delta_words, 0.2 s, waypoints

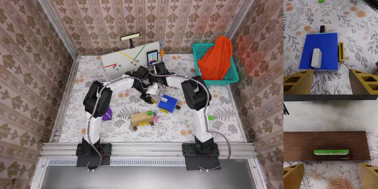R 77 912 671, -21 73 65, 95 0 31, 73. L 68 850 455, 74 62 -27, -41 10 -91, 47. Camera 949, -2 87 49, 100 3 0

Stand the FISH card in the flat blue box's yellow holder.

R left 5 up 6 away 14 tipaway 2 tipleft 1 open 1 L right 0 tipaway 0 open 1
